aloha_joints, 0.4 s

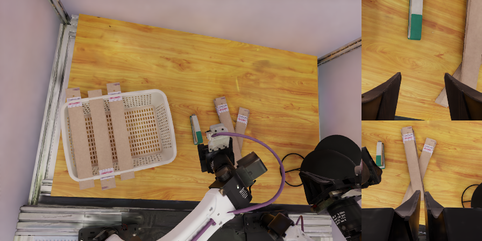R joints 39 65 96 -74 28 23, 225 -213 363, 80 4 -60, 7 -100 2, 4. L joints -57 113 99 -57 -28 -68, 283 -41 139, 55 0 -84, 22 -96 15, 56. Camera 302 198 827, 13 -19 -97, -2 -98 19
[-1.003, 1.973, 1.734, -0.992, -0.491, -1.182, 0.66, 0.685, 1.129, 1.680, -1.299, 0.485, 0.394, 0.05]

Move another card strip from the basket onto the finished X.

[-0.902, 1.818, 1.581, -0.964, -0.459, -1.045, 0.67, 0.685, 1.129, 1.680, -1.299, 0.485, 0.394, 0.05]
